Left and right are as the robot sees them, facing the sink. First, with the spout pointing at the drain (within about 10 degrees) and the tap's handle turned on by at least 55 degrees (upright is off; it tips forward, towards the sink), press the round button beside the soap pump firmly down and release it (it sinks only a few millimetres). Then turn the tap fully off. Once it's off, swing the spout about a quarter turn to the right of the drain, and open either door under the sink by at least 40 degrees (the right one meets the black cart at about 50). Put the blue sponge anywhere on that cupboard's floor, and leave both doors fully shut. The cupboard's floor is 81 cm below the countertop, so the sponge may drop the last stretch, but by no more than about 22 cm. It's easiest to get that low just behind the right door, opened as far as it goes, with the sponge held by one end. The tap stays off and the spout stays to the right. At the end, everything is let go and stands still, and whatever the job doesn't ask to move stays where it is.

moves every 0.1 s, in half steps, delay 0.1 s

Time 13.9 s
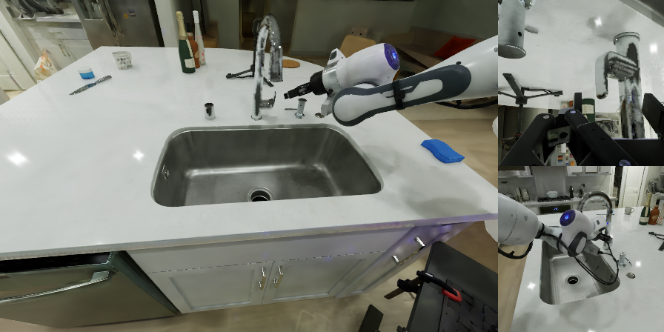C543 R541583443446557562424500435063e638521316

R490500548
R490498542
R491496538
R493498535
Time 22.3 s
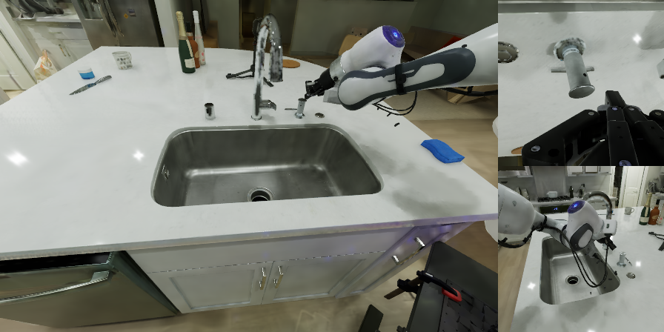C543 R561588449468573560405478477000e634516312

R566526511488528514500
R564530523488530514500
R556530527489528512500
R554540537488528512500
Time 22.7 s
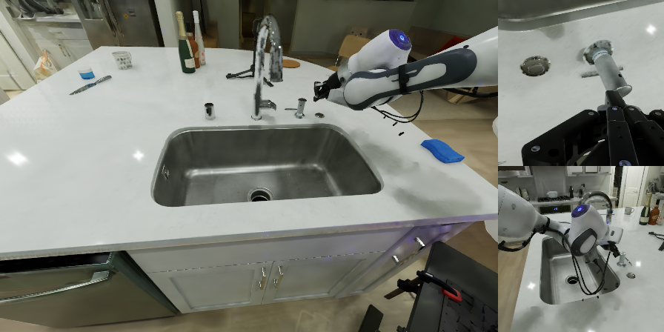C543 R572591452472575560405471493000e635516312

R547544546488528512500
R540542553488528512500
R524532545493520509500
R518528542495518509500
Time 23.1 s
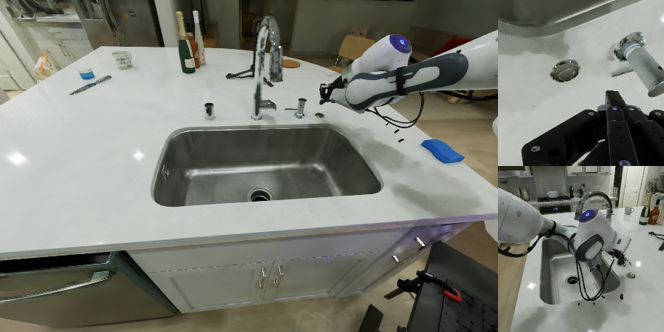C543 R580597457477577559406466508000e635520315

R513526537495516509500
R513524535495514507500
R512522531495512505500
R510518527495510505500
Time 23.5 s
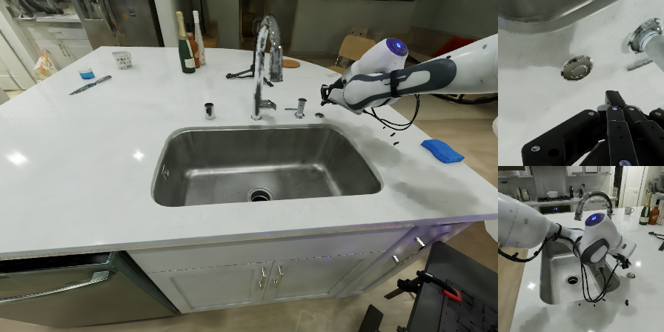C543 R584600461478578559408463516000e635524318

R508516525497510505500
R507516523497510505500
R509516521497508505500
R509516519497508505500
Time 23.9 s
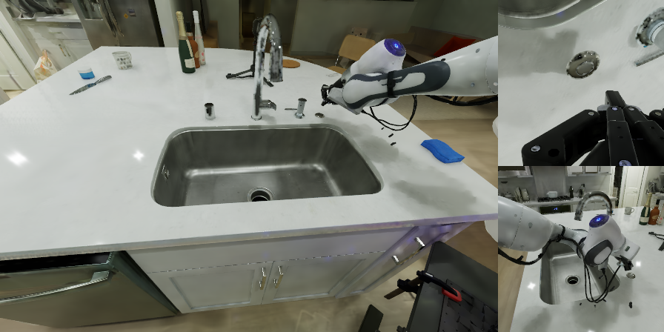C543 R585602464480579558410462520000e634528319

R506514517496508503500
R504512514498506502500
R501508510
R499508506
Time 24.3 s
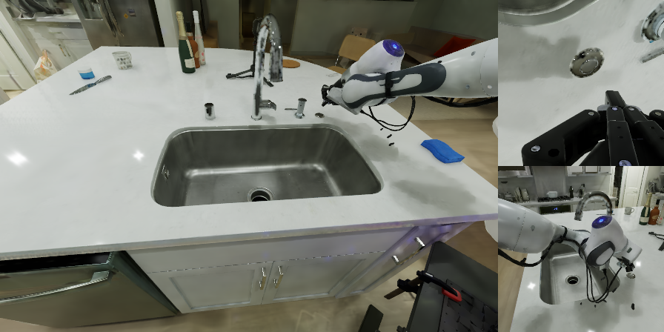C543 R586603466480579558411461523000e634530320

R499506504
R501506504
R501506504
R500506502
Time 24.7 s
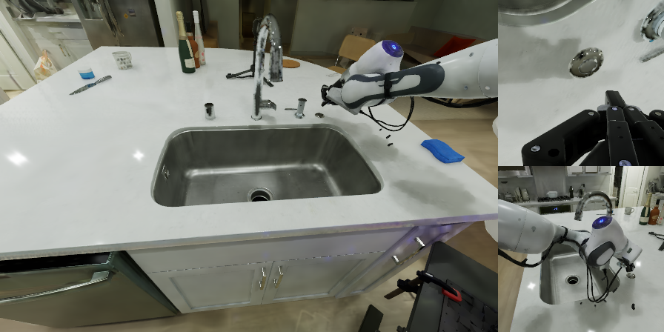C543 R586603466480579558411460524000e634530321

hold
hold
hold
hold
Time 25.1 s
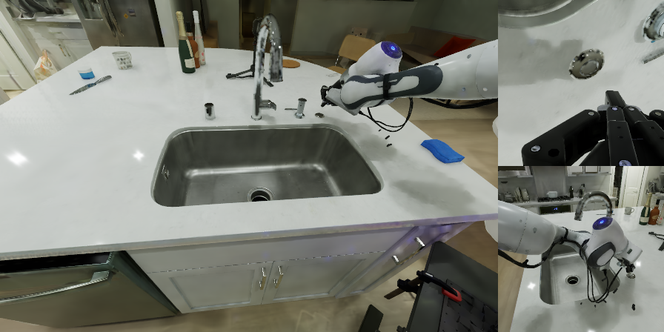C543 R586604467480579558411460524000e634531321

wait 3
R500520502
R501536504
R501542506
R499544508
R497536510
R496528513
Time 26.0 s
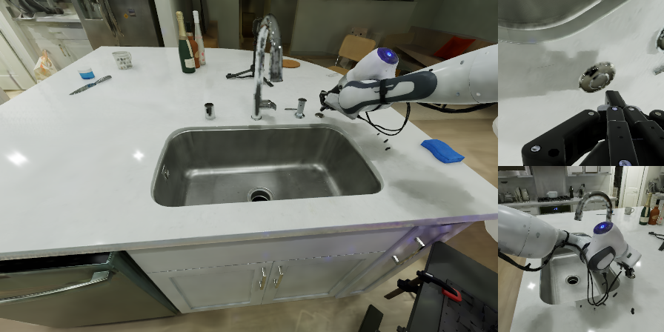C543 R587610466481580556411461525000e633534322

R496516513
R497514510
R497512508
R499510508
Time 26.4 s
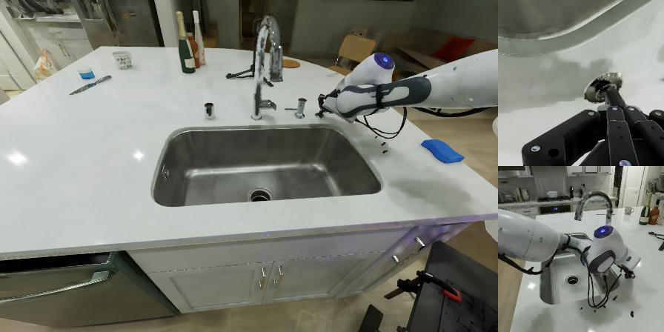C543 R586614467481580556411461525000e633536323

R499514506
R499520504
R499522504
R498522502
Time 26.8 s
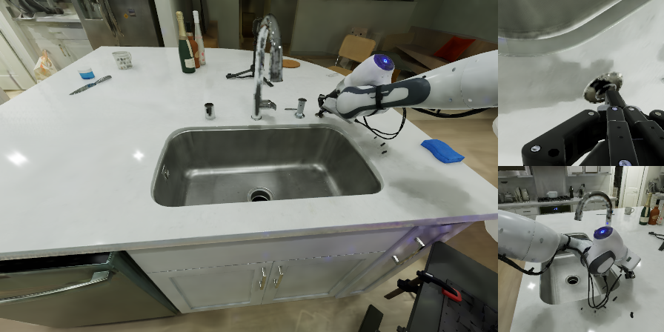C543 R586614467481580557411461525000e633537323

R500522502
R500520502
R500518502
R500518502
R500518502
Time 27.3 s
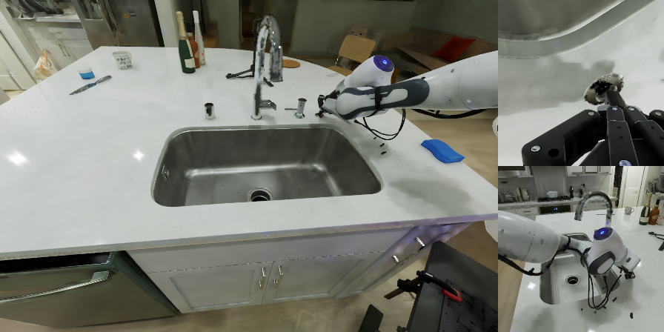C543 R586614467481580557411461525000e633537323

R500518500
R500516498
R501516496
R501516496
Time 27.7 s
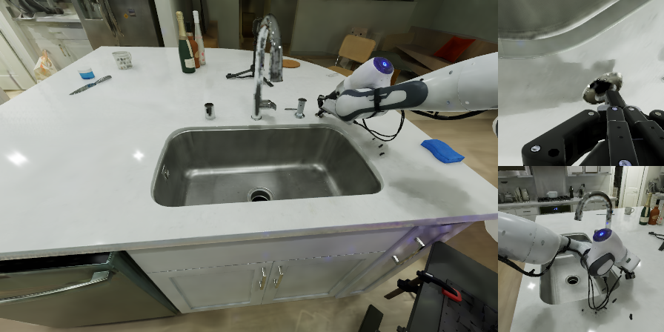C543 R586614468480578559412460524000e633537323

R501516496
R501516496
R501516496
R502472484
R502428473498498498500
R487410449505486493500
R473402425511474488500
R461418406516462484500
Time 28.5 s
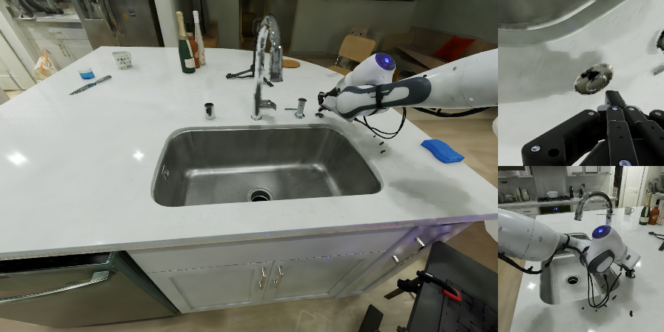C543 R585609467479577560411460521000e633534322

R453442393520456481500
R452460389521454479500
R452470388523452477500
R453470391523452477500
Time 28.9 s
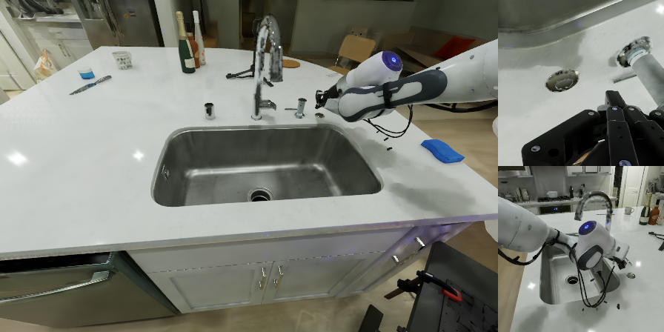C543 R576603458473572564406465501000e633524317

R451468396525450478500
R446468402526450480500
R441470411528452480500
R433476423532452481500
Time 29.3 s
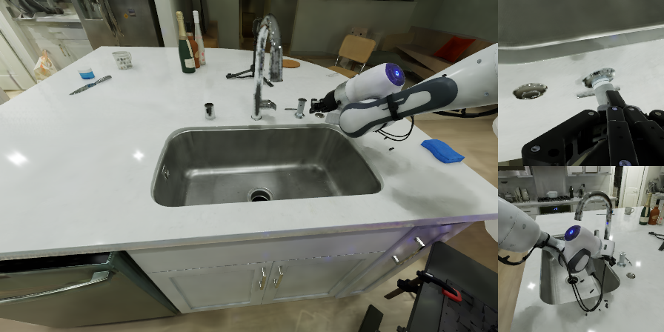C543 R567603447465567566406474476000e634519314

R422480432534454485500
R414486449535456489500
R408494466535460491500
R423496480529468494500
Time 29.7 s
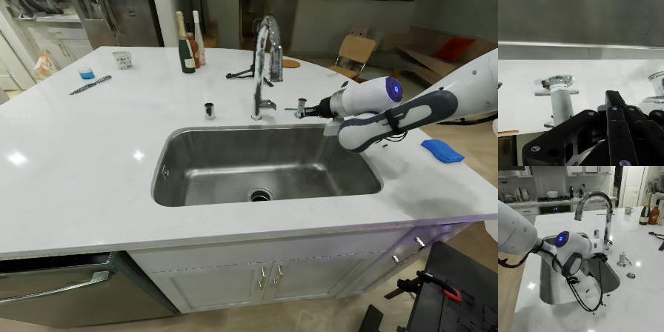C543 R556603439455559567412485455000e633520314

R418498493530470496500
R420494503530472498500
R420490509530474498500
R433488511526478498500
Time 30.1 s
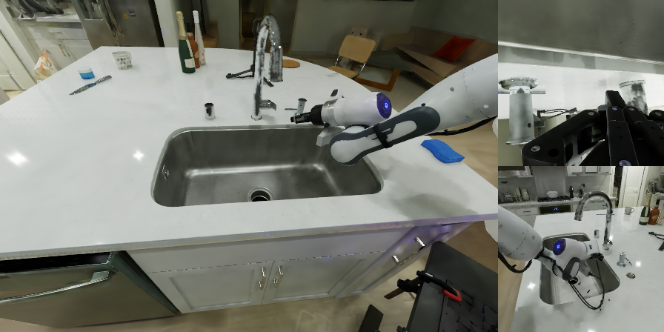C543 R544607436447551567419493441000e630527318

R444486518522484501500
R452482521521488503500
R459478524519490503500
R463478521516490502500
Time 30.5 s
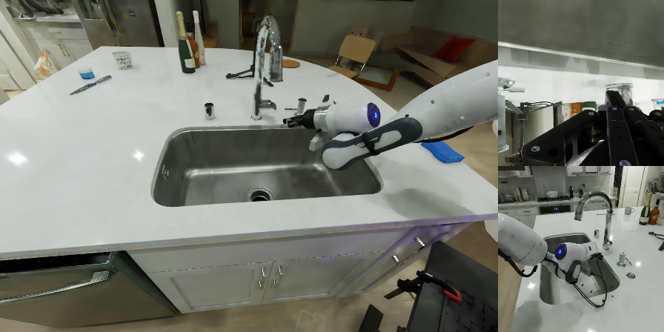C543 R538610437443546568422496437000e628534320

R466476519514492502500
R470474518514492502500
R472474516514492502500
R472474516514492502500
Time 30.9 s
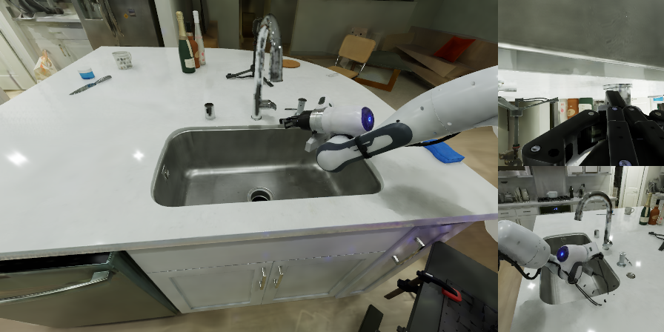C543 R535611439441544568423497436000e627539322

R476474513512494502500
R481472511510494503500
R485470508510496501500
R487468506510496501500
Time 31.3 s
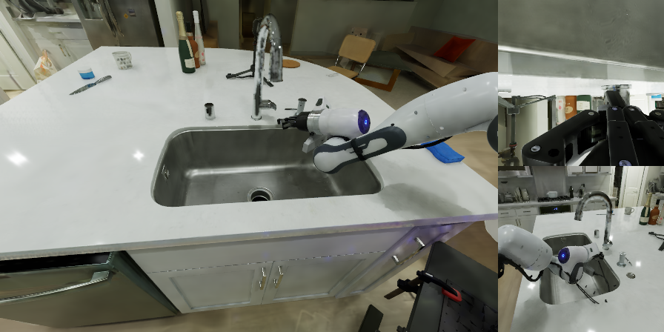C543 R534612440440542568424497435000e626542323

R489466506508496499500
R490468503508496499500
R492472503506496499500
R496482501
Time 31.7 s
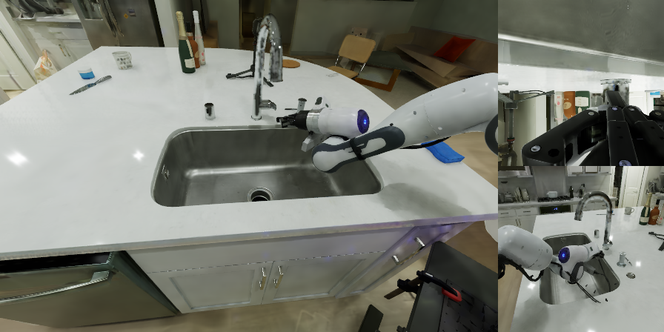C543 R532610441440540569424499434000e626542323

R500490498
R504496497
R506500499
R506500497
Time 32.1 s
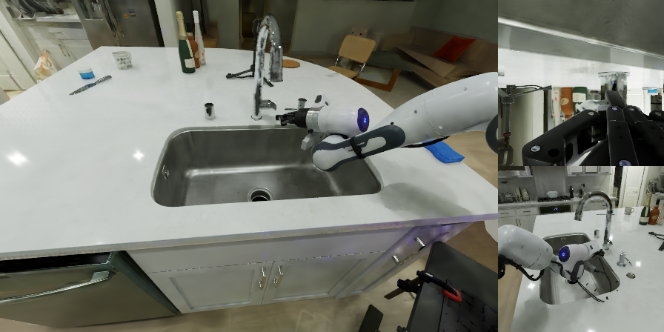C543 R532608441439539569425500434000e626542323

R504502497
R501502496
R499502494
R499504494
R501504496
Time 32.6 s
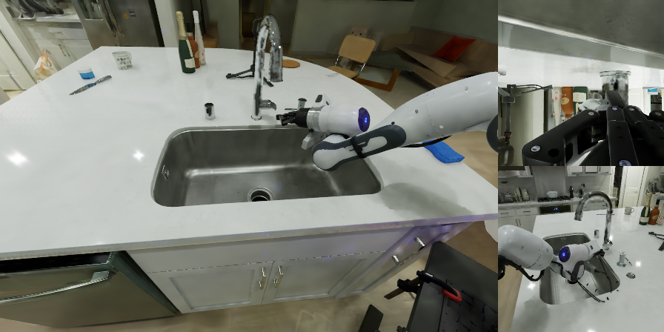C543 R532608441439539569425500434000e626542323

hold
hold
hold
hold
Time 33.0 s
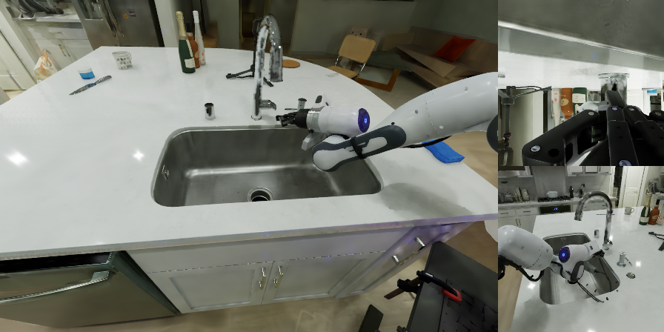C543 R532608441439539568425500433000e626542323

hold
hold
hold
hold
R490502514
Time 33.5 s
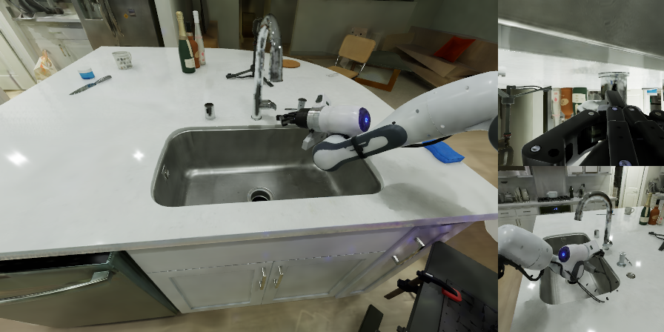C543 R532608441439539568425500433000e627542323

R480502527
R471500536
R464496545
R468496545
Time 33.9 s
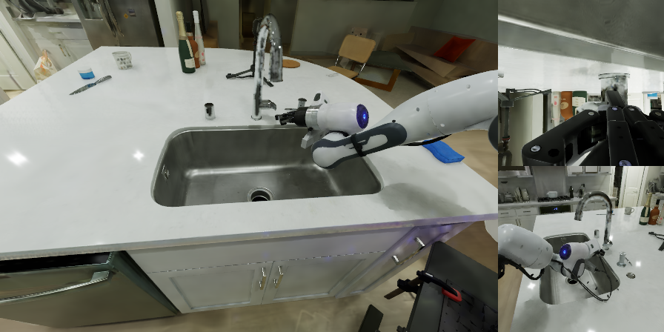C543 R530607442439542568425500433000e626542323

R474496544505502503500
R483488537507502505500
R488480528507502505500
R487470522507500505500
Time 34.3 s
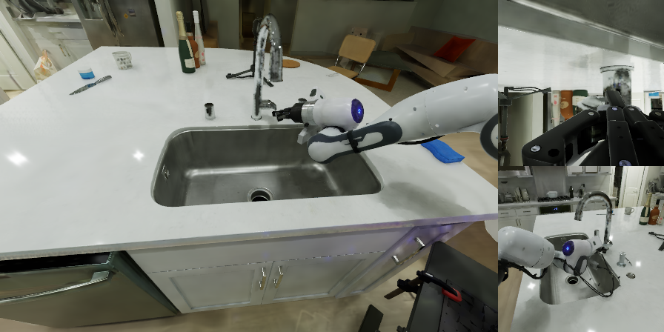C543 R528606445440542568425500434000e626545323

R487460522509500507500
R487450526509500509500
R488442530511500509500
R489440534511500509500
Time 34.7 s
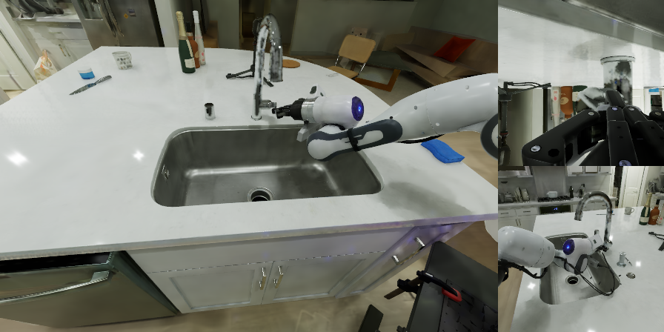C543 R527602446439540568425500433000e626546324

R489440538511502509500
R490444544512502511500
R492448547514502510500
R497460549514502510500
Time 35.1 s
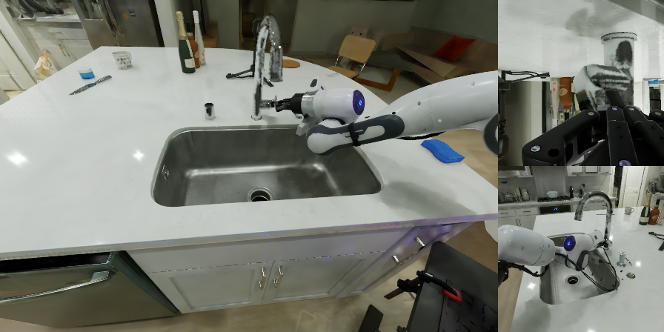C543 R525595448438537569426500433000e626546324

R505476550512504511500
R511488549509504509500
R518500546507504507500
R526504545507504505500
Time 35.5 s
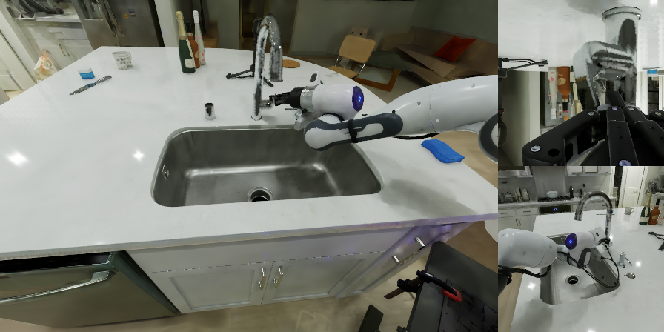C543 R523591451436533569427500432000e627549325

R530506540505506503500
R532508538505506503500
R531510536505506503500
R531510536504506501500
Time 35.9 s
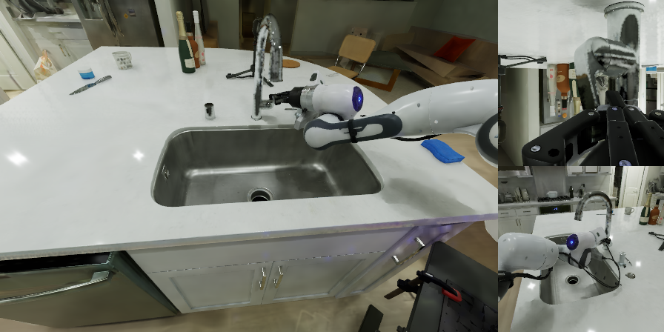C543 R523590451435532569427500432000e627551325

R531510536504506501500
R531510536504506501500
R531510536502506502500
R529506532502506502500
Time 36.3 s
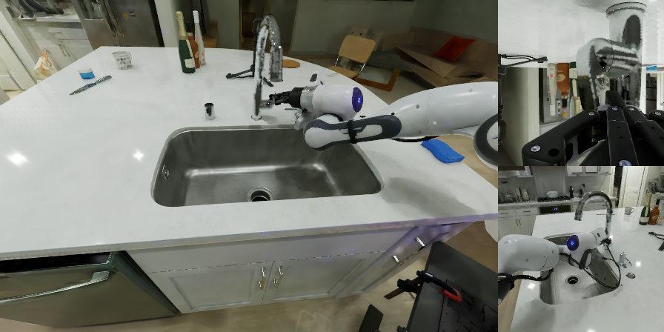C543 R524591452435531569427500432000e627552326

R526500529502506502500
R521494523502506502500
R521492521
R521492521
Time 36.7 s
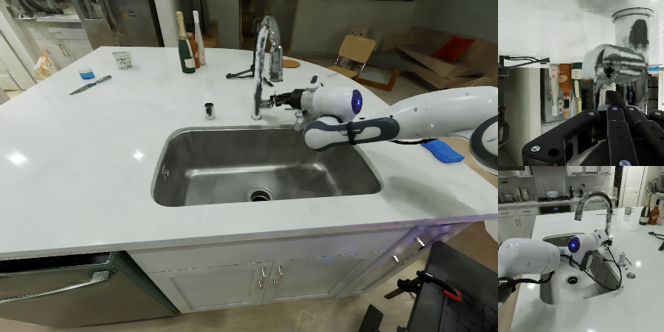C543 R525592453435531570427500432000e627554326

R521492519
R521492519
R521492519
R521492519
R521492519
R521492519
R521492519
R519486493491508491500
R519480465479510481500
R528472438466514472500
R532462411457516468500
R545454391453516470500
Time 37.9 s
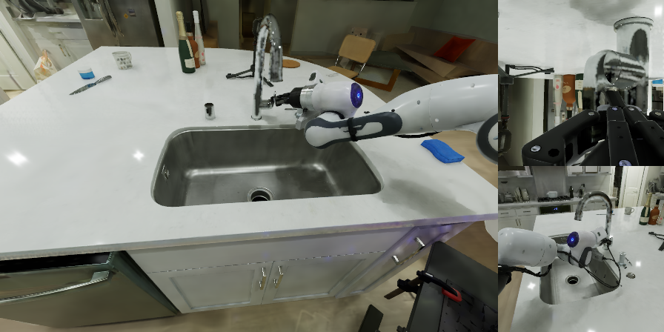C543 R526592452441541569425502434000e626546323

R560458379454518472500
R561470387460516477500
R564478382465518481500
R562480376467520482500
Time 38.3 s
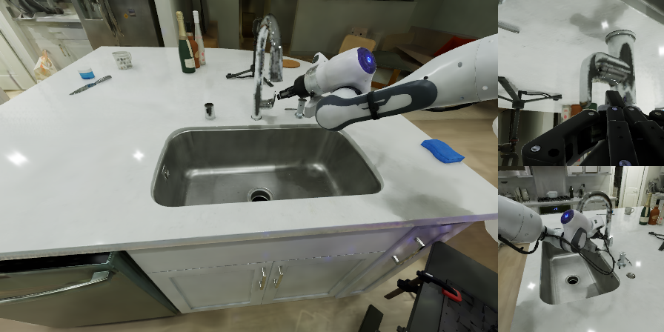C543 R532586443452560564421502439000e627525315

R555480375468520484500
R546470368472522488500
R540460363477524491500
R535458360479526495500
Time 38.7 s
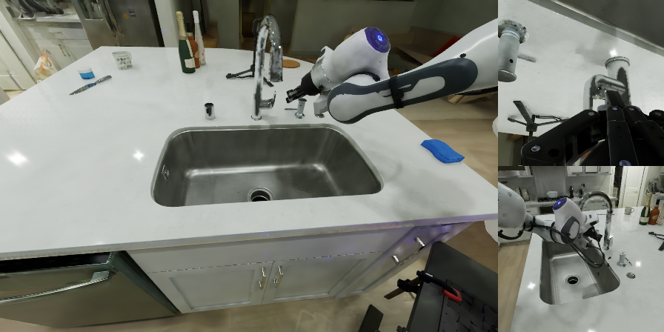C543 R539585432463572559416502445000e629512306

R528466381484522498500
R526462381486522500500
R528462383488524500500
R527458375490526499500
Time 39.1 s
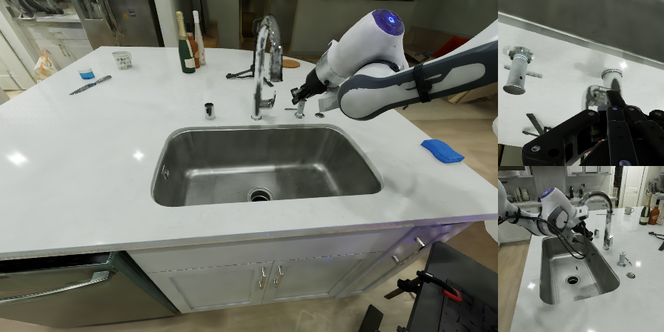C543 R542580420471577557412501453000e629503296

R521462392492520499500
R510440382496524501500
R503420372500528502500
R483394375511530507500
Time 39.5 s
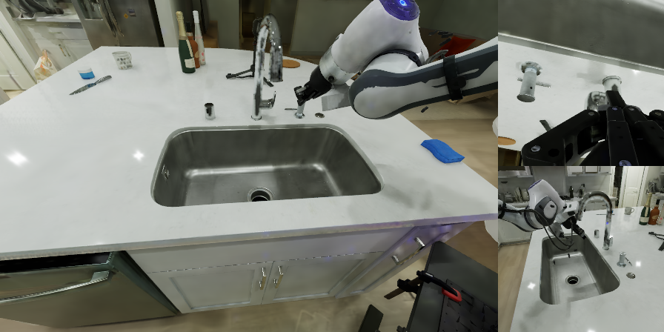C543 R544574408479579558407502464000e631496285

R465374380519528509500
R448364402526524513500
R439364422530520514500
R431364441534516515500
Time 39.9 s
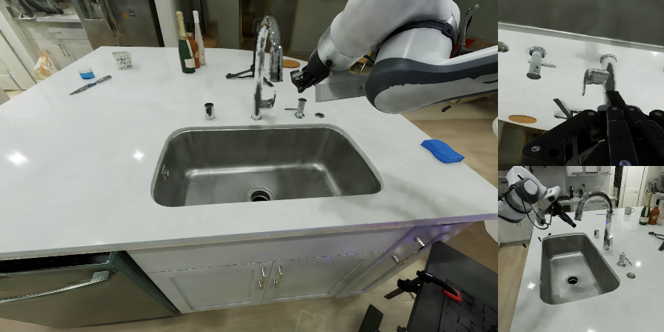C543 R537557397485572568403504474000e632491276

R423364454536516515500
R416364459536514515500
R410364460536514515500
R429404465526508513500
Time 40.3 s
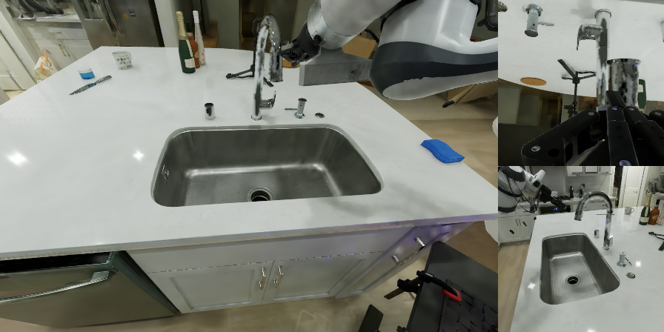C543 R528537392488557581402504482000e632490272

R448448473514504512500
R467484482505502509500
R478500487501500508500
R480502485501500506500
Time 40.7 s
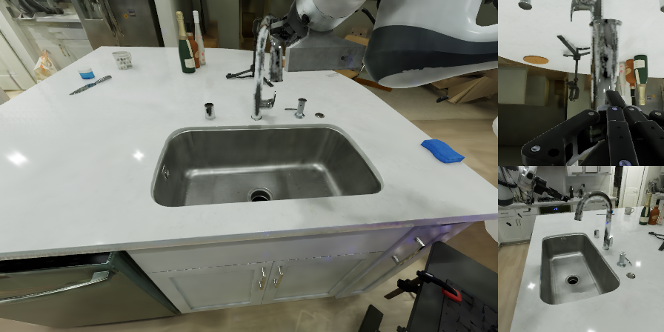C543 R523528391489549586401503485000e629490271

R481500482501498506500
R483498480
R485498482
R492498489
